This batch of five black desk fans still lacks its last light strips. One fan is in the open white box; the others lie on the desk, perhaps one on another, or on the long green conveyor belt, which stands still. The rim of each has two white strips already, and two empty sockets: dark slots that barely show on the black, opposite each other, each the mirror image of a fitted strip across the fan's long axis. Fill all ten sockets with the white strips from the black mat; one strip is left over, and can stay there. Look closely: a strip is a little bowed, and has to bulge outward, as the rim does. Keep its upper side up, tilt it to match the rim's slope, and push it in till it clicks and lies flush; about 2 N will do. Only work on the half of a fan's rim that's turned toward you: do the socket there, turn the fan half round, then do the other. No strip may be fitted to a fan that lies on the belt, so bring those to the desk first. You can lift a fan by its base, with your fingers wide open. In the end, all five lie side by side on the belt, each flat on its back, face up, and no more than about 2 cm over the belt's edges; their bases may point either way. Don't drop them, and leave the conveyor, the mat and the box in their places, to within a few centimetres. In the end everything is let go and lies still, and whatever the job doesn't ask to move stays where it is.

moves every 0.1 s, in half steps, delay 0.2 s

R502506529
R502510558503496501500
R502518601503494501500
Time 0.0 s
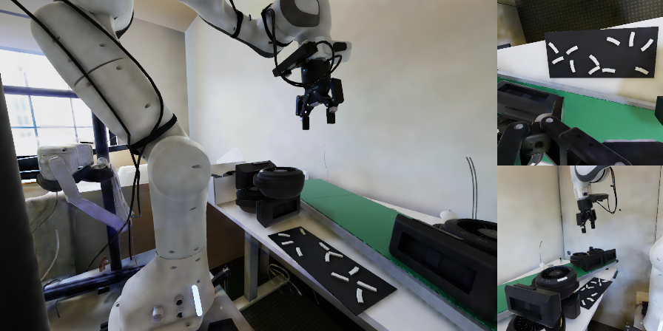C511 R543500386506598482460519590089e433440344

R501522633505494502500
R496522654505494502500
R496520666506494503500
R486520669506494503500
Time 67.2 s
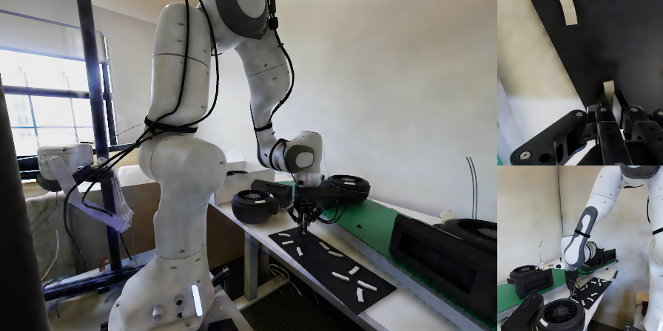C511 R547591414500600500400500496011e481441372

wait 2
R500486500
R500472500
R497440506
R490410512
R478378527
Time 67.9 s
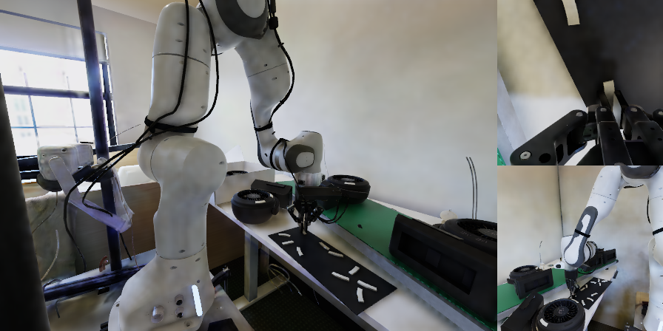C511 R547589415500600500400500495011e480440370

R468360542499504498490
R447358562497506495490
R432366577498506492490
R411390588497506490490
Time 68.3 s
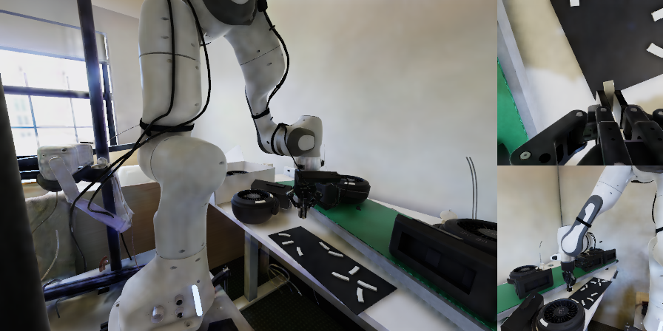C511 R545573422500600501400501494011e472437363

R399412590496508488490
R383440583496508484490
R373460577496508480490
R361476558496508475490
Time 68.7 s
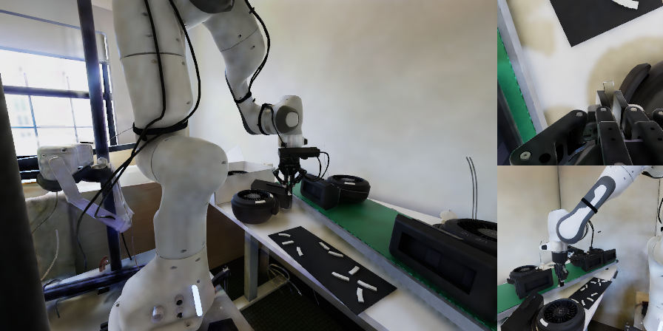C511 R532559438506600502400506495011e462435358

R350488542496510471490
R343492520497510465490
R342494505502510461490
R353496488502508458490
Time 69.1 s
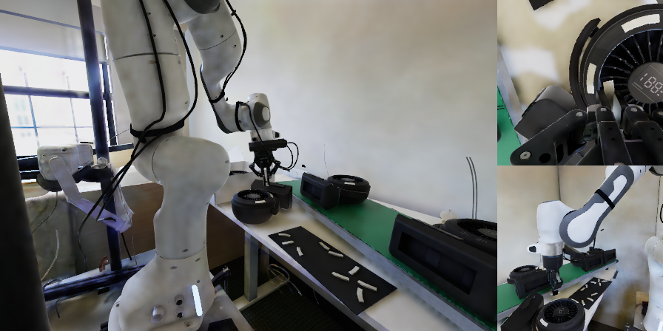C511 R510557449518598499402518497011e454435355

R364500475503508455490
R397510469504508461490
R426518467503508467490
R466524470503508476490
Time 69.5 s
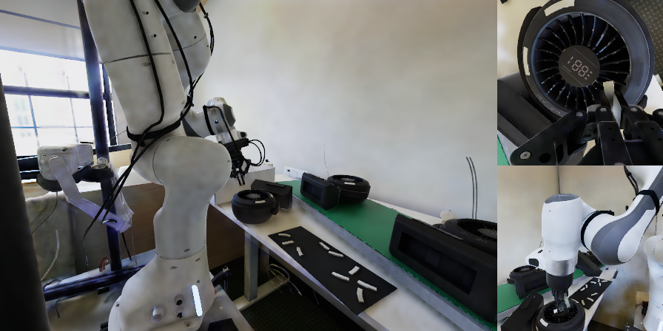C511 R486558451535594500406535498011e446436352

R492526477502508483490
R509522484502508490490
R517520489502506492490
R515514494502504495490
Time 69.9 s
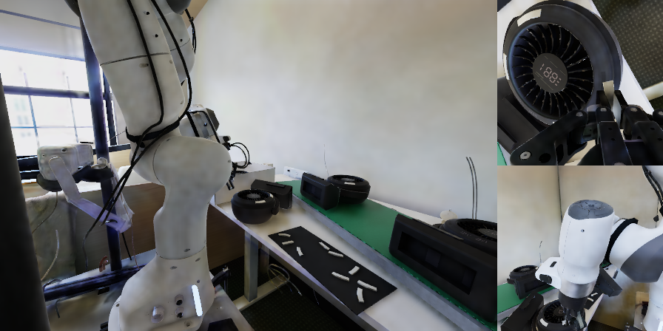C511 R480562448543590499410543499011e443437351

R512510496503504496490
R507506496504504495490
R506502499504504495490
R505500497504502495490
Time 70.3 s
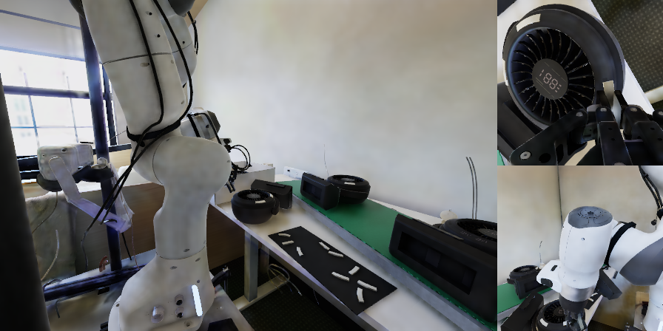C511 R481564447543590498410543500011e443437352

R507500496504502495490
R505502497
R504500495
R503500496
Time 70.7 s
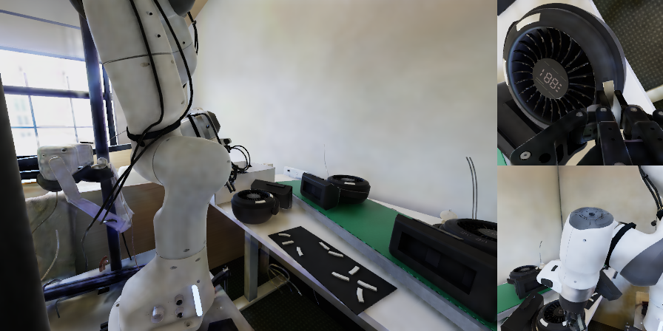C511 R481564448544590499410544501011e443436353

hold
R502496499
R502496499
R502496499
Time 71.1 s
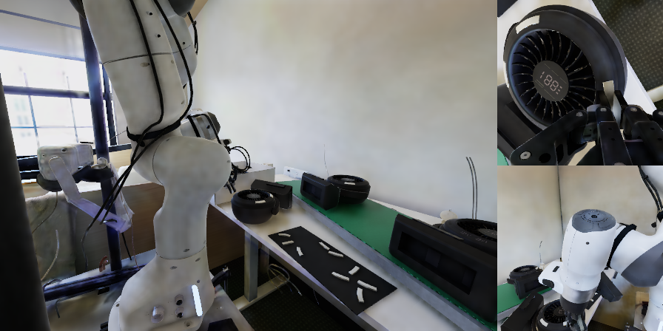C511 R481565447545589499411545501011e443437352

R502496499
hold
hold
hold
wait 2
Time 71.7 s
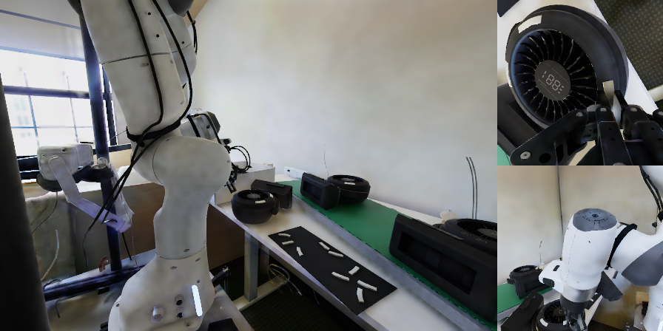C511 R482564447545589500411545502011e443437352

R500502500
R502504499498498501490
R502504499
R502504499
R503504501
R503504501
R503504501
R503504501
R504504503
R504504503
